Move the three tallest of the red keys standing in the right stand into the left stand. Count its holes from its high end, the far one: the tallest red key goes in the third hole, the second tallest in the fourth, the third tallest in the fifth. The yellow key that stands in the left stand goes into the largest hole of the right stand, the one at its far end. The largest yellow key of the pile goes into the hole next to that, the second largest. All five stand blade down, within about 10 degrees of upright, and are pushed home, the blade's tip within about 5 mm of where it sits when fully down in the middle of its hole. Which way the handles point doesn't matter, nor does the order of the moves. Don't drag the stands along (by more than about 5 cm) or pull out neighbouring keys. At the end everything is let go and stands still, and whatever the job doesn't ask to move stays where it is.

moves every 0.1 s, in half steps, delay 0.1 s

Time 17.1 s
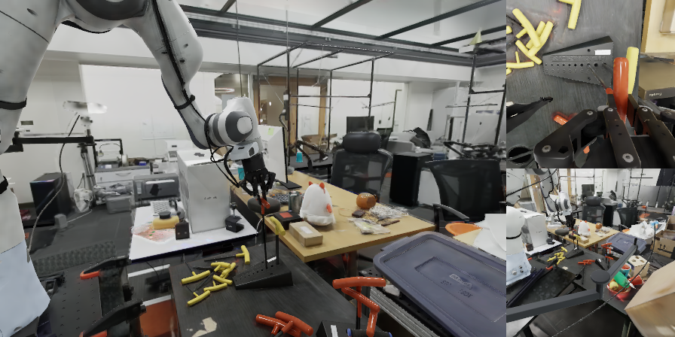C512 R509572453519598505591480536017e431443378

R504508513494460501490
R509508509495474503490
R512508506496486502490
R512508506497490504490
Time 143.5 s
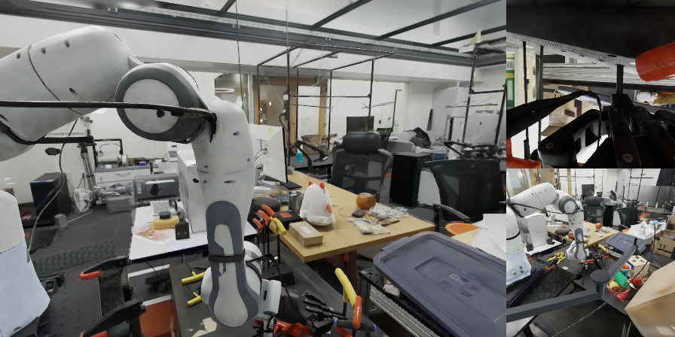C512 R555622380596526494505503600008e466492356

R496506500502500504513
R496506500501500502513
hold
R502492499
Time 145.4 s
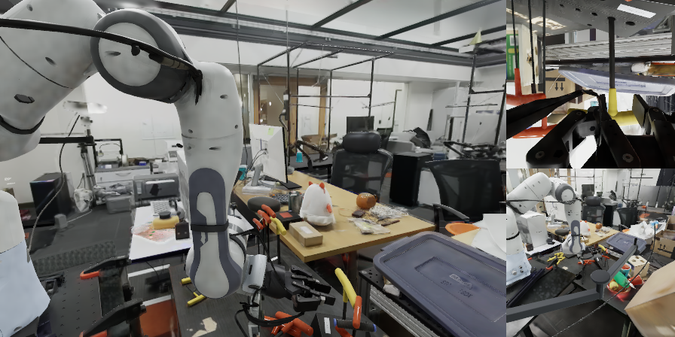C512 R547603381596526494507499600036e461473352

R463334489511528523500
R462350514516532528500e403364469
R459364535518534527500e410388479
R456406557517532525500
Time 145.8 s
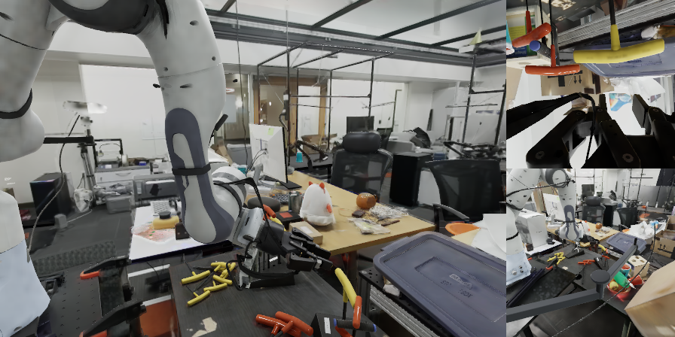C512 R545580381591536482523491597036e450453348

R457442567514528524500
R461470575513524523500
R464486582513522523500
R474490588513522523500e509510518
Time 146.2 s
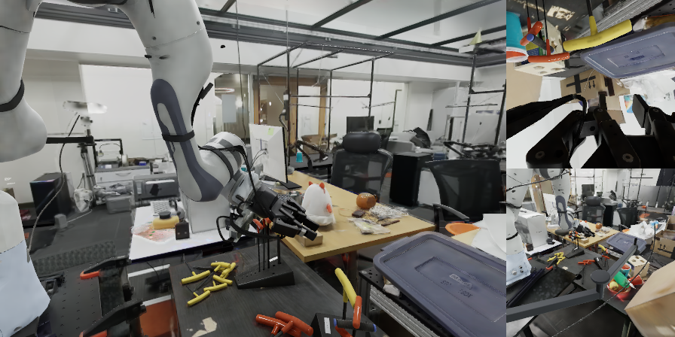C512 R539569391583547471540485591036e443445348

R477490595512522521500e517518521
R486496573508516516500
R488502572508518516500
R486508576508520516500
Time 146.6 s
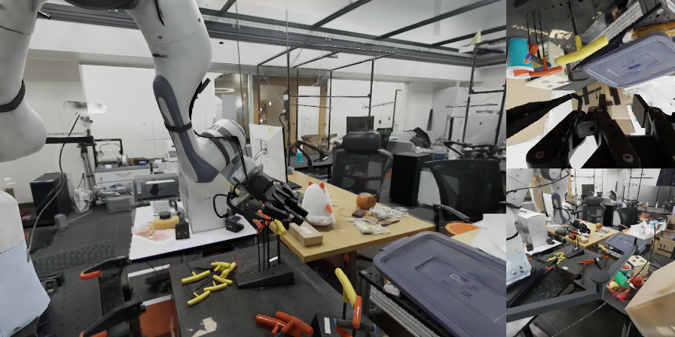C512 R534566403576556467550482585036e443445351

R483506588510524520500
R487504575505518515500
R486504578506518517500
R484504581509520518500
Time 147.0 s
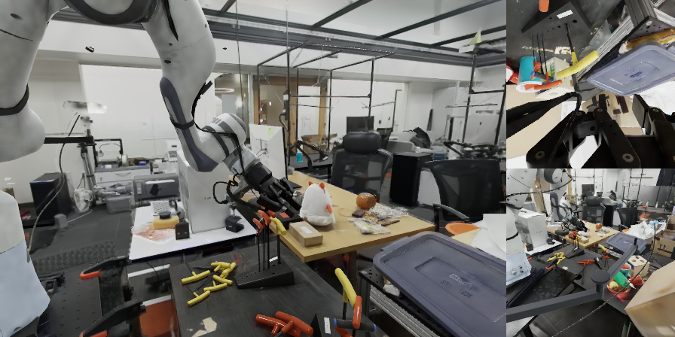C512 R531565414569562463560480578036e445448355

R481504589510524522500
R486504573506518517500
R486508578507518519500
R482512582508522521500
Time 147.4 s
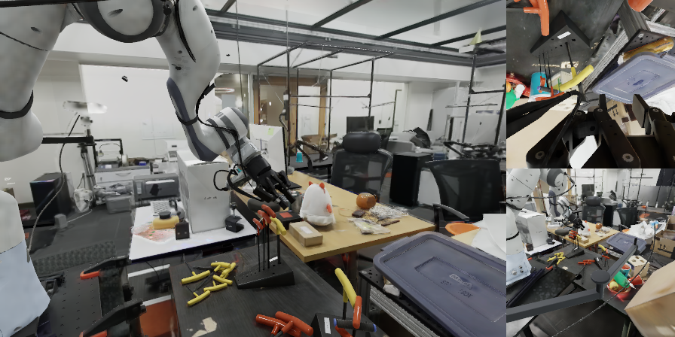C512 R528563424561569461568479570036e447451359

R480512592510524522500
R486512576507518519500
R483516579507520519500
R482522582509522522500
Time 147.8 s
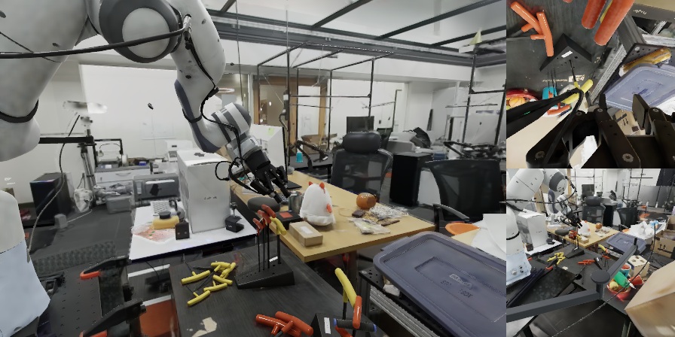C512 R526563435553575460576479561036e450456365

R479524595511526523500
R484524577510520520500
R483530579510522520500
R480536583510524522500
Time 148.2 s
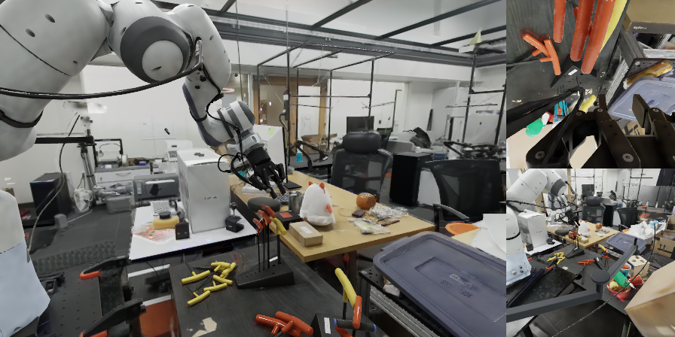C512 R523564447544580460583481552036e452463371

R478538593513528523500
R481534576509524518500
R482536573509522518500
R483538566508522516500
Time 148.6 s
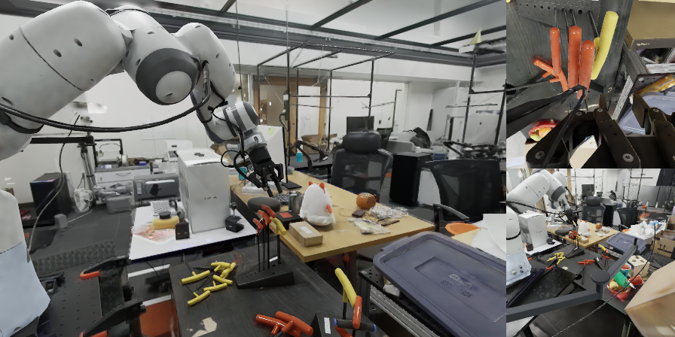C512 R521566458535586462589483543036e453470378

R483538561508522516500
R484536554505520515500
R485532547505518515500
R486528540504516513500
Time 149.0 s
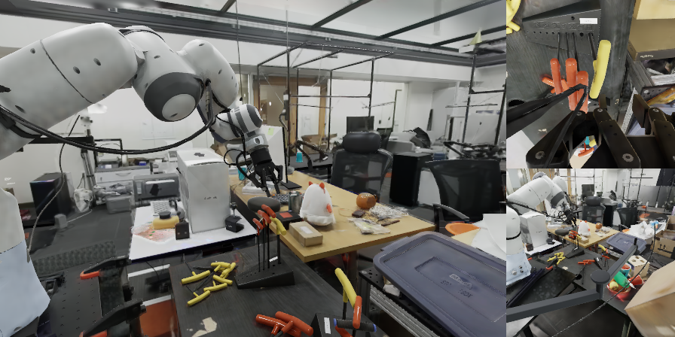C512 R520569466528589463592486536036e453477385

R487526533503514512500
R486522527501512511500
R485522525501512511500e482534542
R483520524501510511500
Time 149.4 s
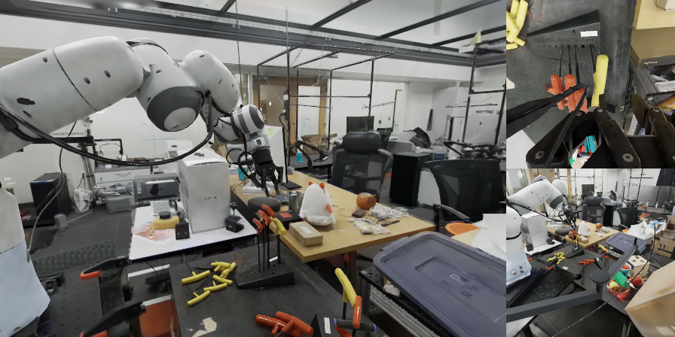C512 R520571470523591465594488531036e452482389

R486520522500510509500
R489516519499506507500
R490516511498504505500
R492514506496504506500
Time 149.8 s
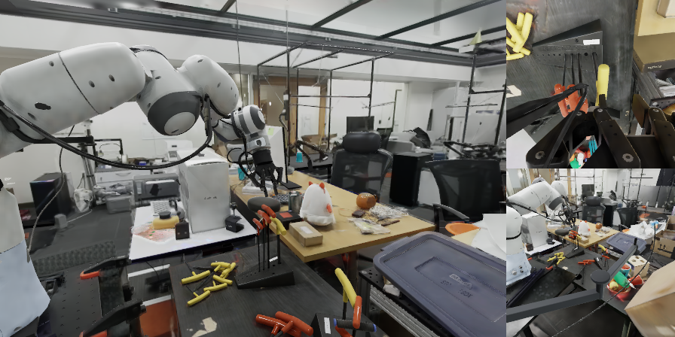C512 R519572473521592466596489527036e451484392

R492514502496502506500
R491512500496502506500
R491512500496502506500
R492510502495500504500
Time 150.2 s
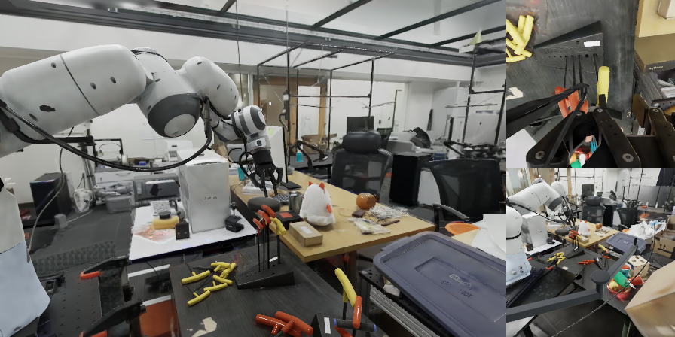C512 R518573473519592466596490526036e450485393

R496508502
R498504501
hold
hold
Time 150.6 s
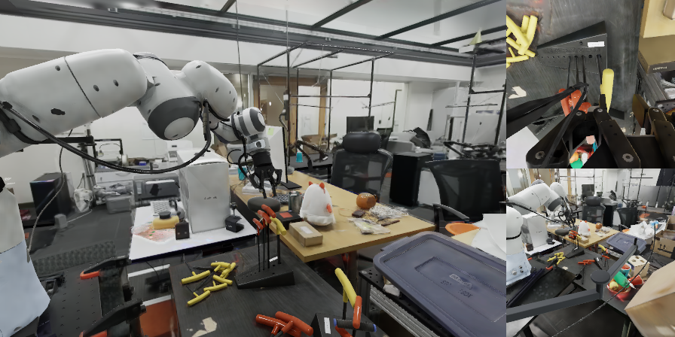C512 R517574474518592464596491526036e449487395

R503498496
hold
hold
hold
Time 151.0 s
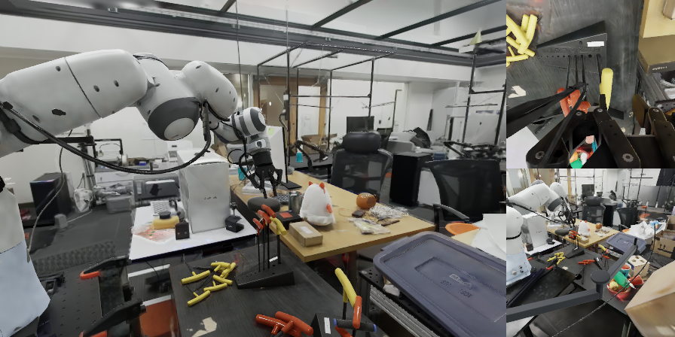C512 R518574474518592464596492526036e449487395

R500518496
R499534494499500503500
R499556489500500504500
R501574488501498506500
R505578491501498506500
R509574496503498505500
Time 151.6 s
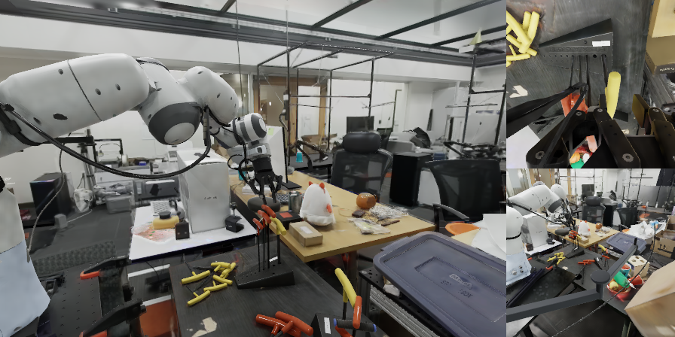C512 R517581471515591462596495527036e450490395

R511560499505498502500
R513546500505498502500
R515536499506498499500
R517528498505498497500
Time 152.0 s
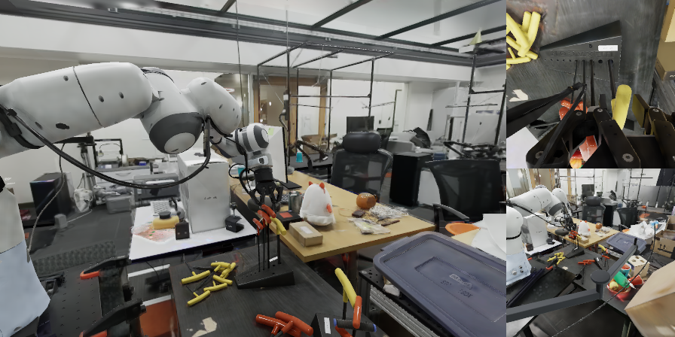C512 R517590469512591461596498526036e451494395

R516520501505498497500
R515518499505498497500
R515518499505496497500
R514518498505496497500
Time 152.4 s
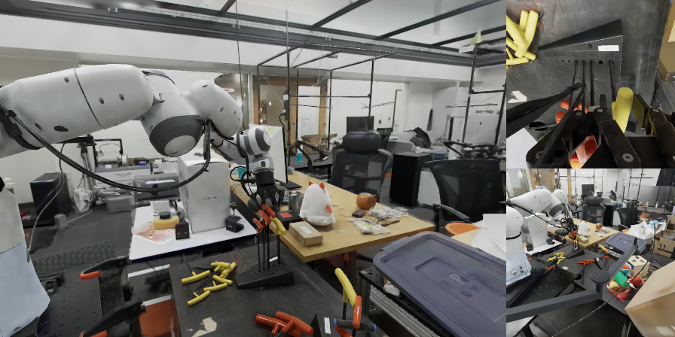C512 R518592467512591461597499526036e451496395

R515520495505496496500
R514518498505496496500
R511514499505496496500
R508510503505496496500
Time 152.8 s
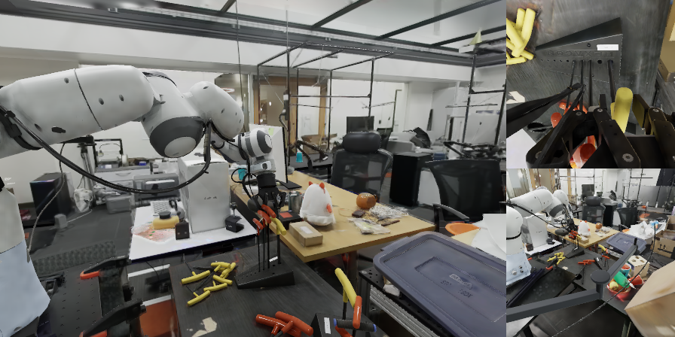C512 R519594466511591461597499526036e452496394

R507508505505496496500
R507506505505496496500
R507506505505496496500
R506506504503496496500
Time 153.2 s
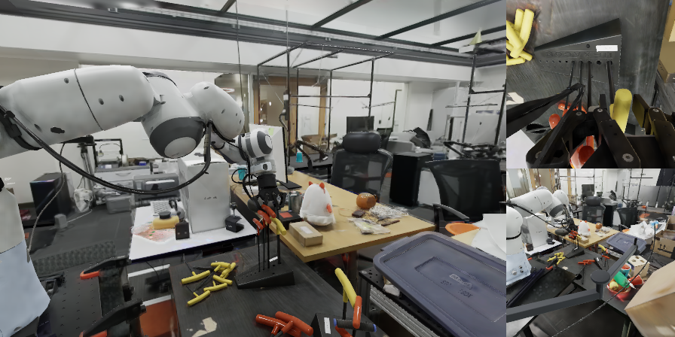C512 R519595466512592462596498526036e452497394

hold
hold
R498496501
R496496502
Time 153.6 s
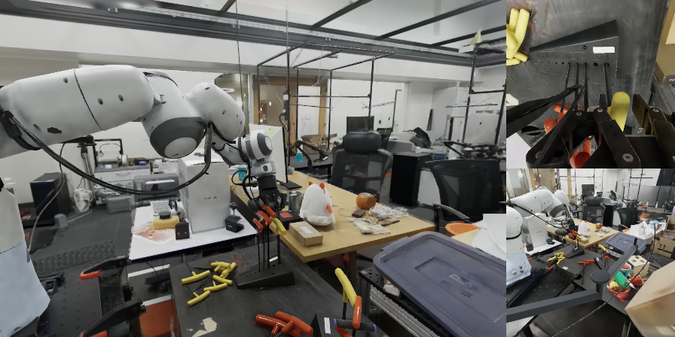C512 R520596466514592463596497528036e453497393

R498494501
R498494501
R499496498
R499496498
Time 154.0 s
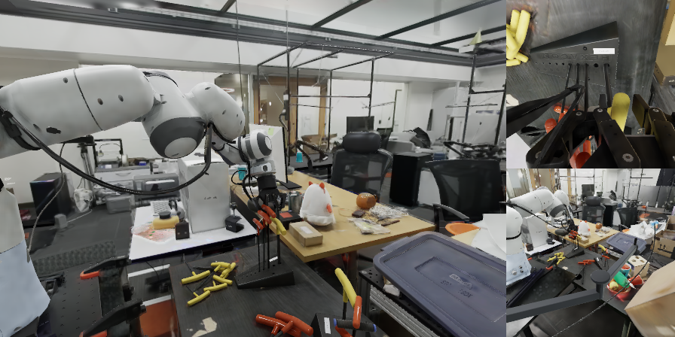C512 R520596467514592463596497528036e453496393

hold
hold
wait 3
R499500498500502500465
R499500498500502500465
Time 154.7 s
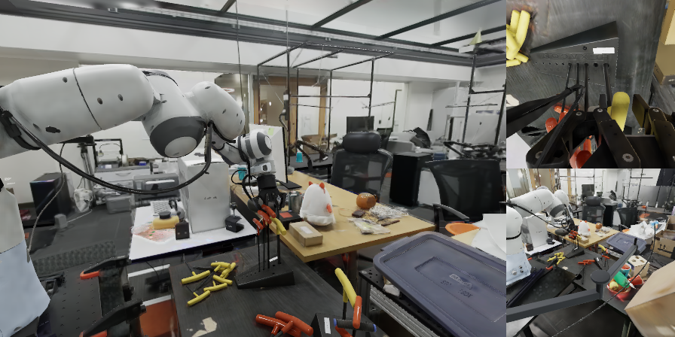C512 R520595467514592463596497528034e453496393

R501500497500500500468
R499500498500500500477
R500500500500500500481
R500500500500500500481
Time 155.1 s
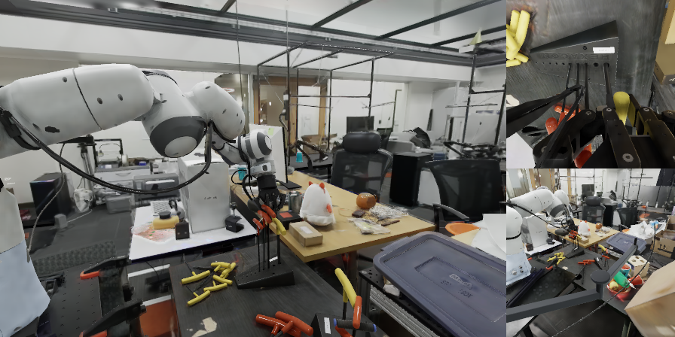C512 R520595466514592463596497527020e453496392

R500500500500500500481
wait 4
R500480500
R499460498
R496434497
R496414495
R495400494
R492396493
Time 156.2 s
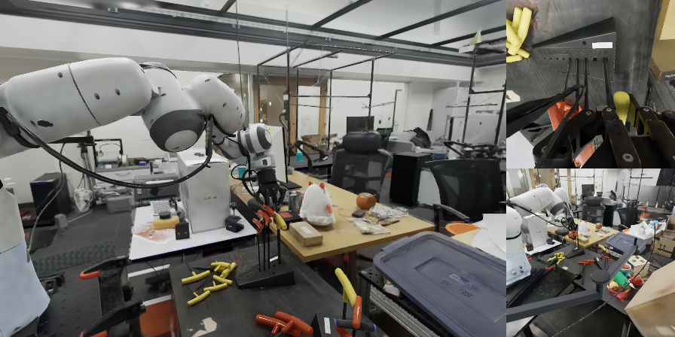C512 R520588466514592464596496528020e453492391

R496396482499496503490
R497396470500490504490
R503390445502476508490
R509382422503464510490
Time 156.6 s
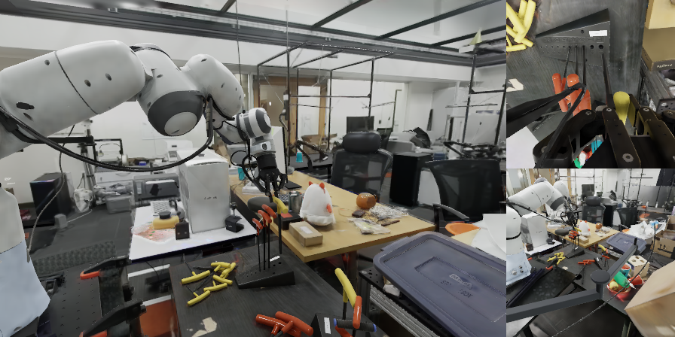C512 R521574465516592465596495529020e454482386

R519386397503456512490
R528394382505452511490
R528420384504454509490
R524442393506458508490e482410389
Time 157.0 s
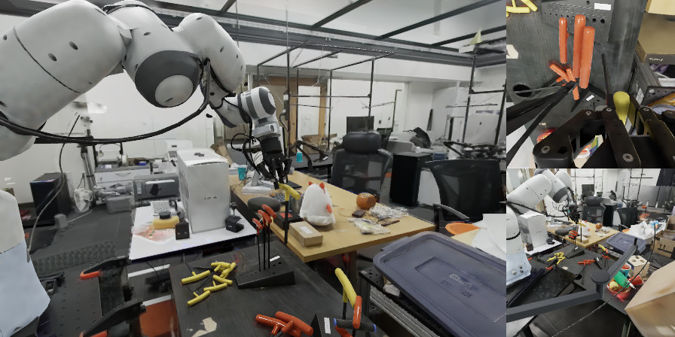C512 R525558452517594469589498545020e455469371

R522458407506460508490e476426405
R512470441504470505490
R516466446504472505490
R520460446506470504490
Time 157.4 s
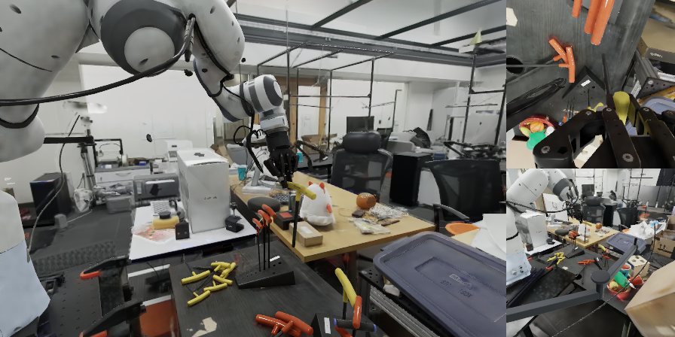C512 R529554436518595474582501558020e454459356

R528454438507466505490
R527456449506474504490
R529456446508474503490
R531454445508470503490
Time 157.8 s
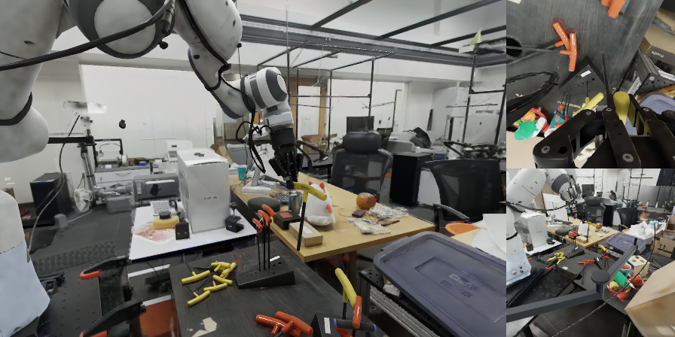C512 R532551426518595477574502567020e452455347

R534450437508466503490
R530454452508474503490
R533452449508474503490
R535450448508472503490
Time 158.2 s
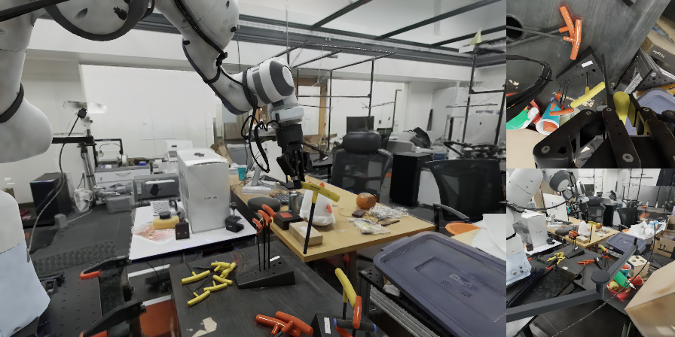C512 R535548415518596481566503575020e449452338

R539446439510468502490
R536450454509474500490
R537450449509474500490
R541450447507470501490
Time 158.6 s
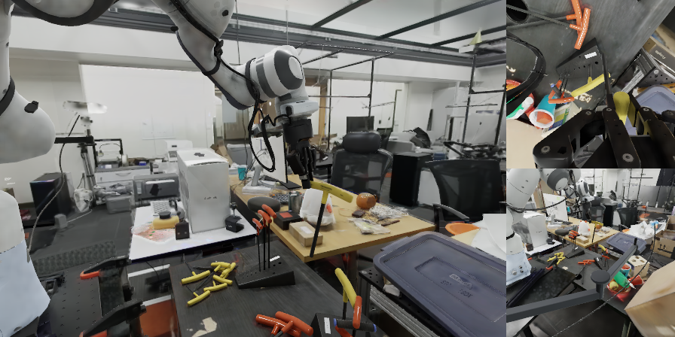C512 R539545405518597485558502582020e446451330

R546446440509468500490
R543450455508474498490
R554454456508480498490
R566460457508482498490
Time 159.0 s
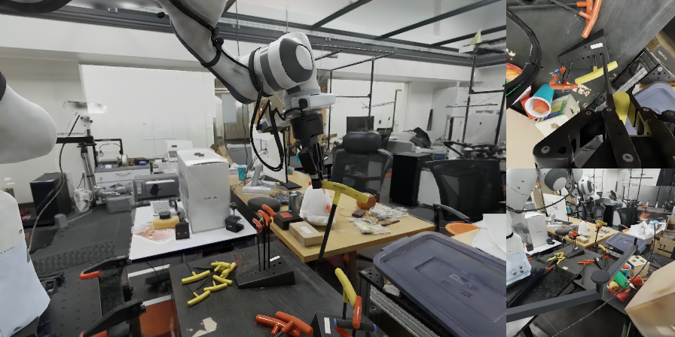C512 R542542395517598488548503588020e444451324

R578462454508484498490
R572464470510486497490
R583472469511490499490
R594480470509492500490
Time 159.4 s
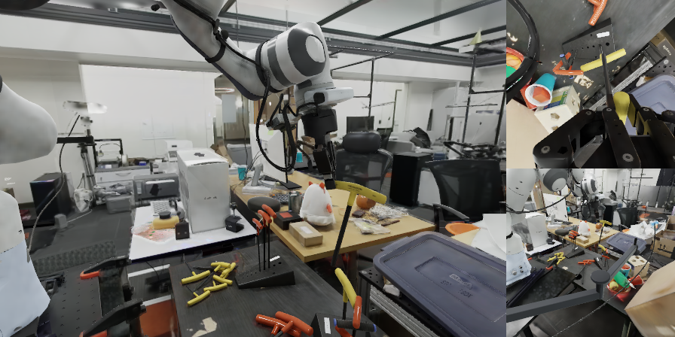C512 R548540387518598488543503590020e443451321

R607482464508494498490
R593484477508496498490
R592500478506496499490
R592516478504496500490
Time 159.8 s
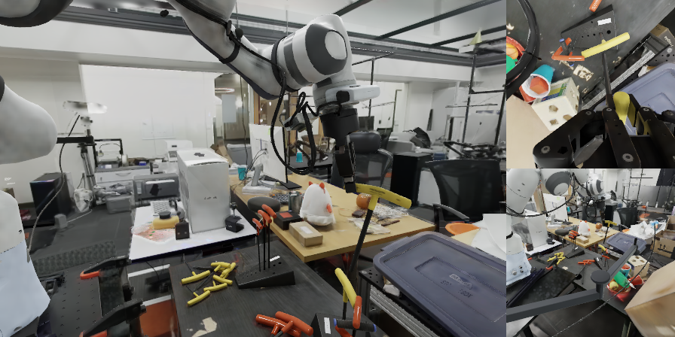C512 R557541380518598491543501590019e446455320

R584518481
R563538496
R539554512
R524566522501494497490
